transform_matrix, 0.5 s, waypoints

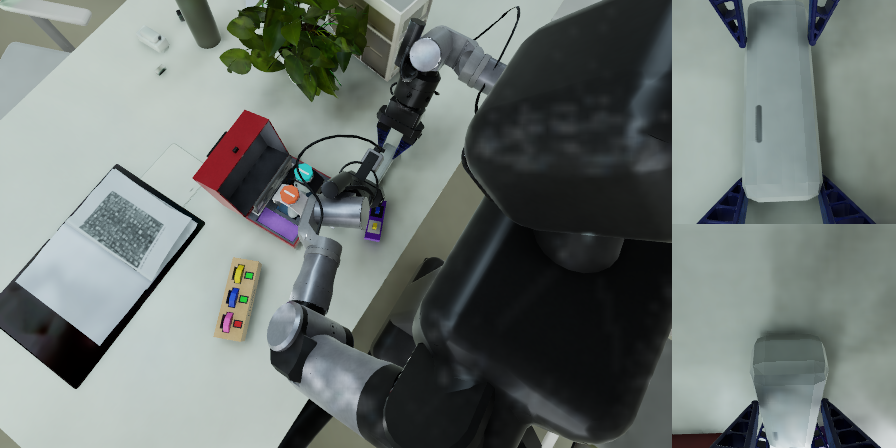R 292 -261 39, -2 42 -91, -100 -4 0, 41. L 288 -170 13, 2 -67 -74, -100 -4 0, 43. Camera 154 190 918, 15 -22 -96, -83 -56 0
right matrix: 0.040 -0.999 -0.015 0.292 -0.906 -0.043 0.422 -0.261 -0.422 -0.003 -0.907 0.039; gripper: 0.041
left matrix: 0.031 -0.999 0.024 0.288 -0.739 -0.040 -0.672 -0.170 0.672 0.003 -0.740 0.013; gripper: 0.043

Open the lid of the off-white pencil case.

right matrix: 0.098 -0.988 0.116 0.290 -0.904 -0.040 0.425 -0.262 -0.415 -0.147 -0.898 0.041; gripper: 0.034
left matrix: 0.031 -0.999 0.022 0.288 -0.739 -0.038 -0.672 -0.170 0.673 0.005 -0.740 0.013; gripper: 0.000
